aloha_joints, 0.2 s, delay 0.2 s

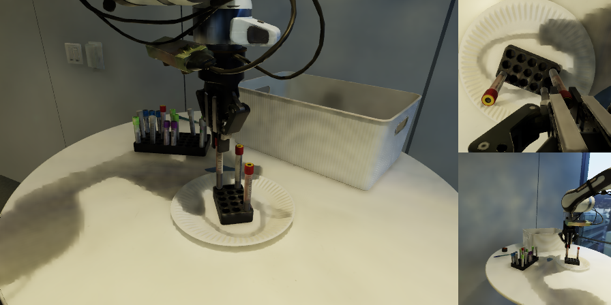R joints -4 -23 -14 -138 -7 117 19, 404 -150 120, 0 0 -100, 56 83 0, 15. Camera -57 -355 346, 83 34 -44, 39 -92 3
[-0.075, -0.394, -0.253, -2.410, -0.126, 2.048, 0.333, 0.18]

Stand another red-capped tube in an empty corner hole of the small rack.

[-0.075, -0.384, -0.255, -2.432, -0.123, 2.080, 0.337, 0.00]
